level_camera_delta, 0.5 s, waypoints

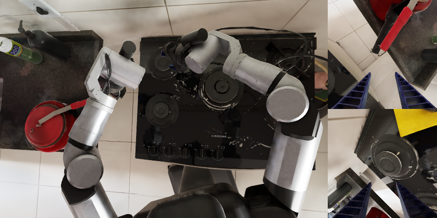R -111 812 265, -49 83 25, 52 51 -68, 53. L -336 720 134, -54 84 -7, -71 -42 56, 52. Camera 896, -15 99 7, 99 15 0

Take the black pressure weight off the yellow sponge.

R618512526502527458499 L500500500500500500501
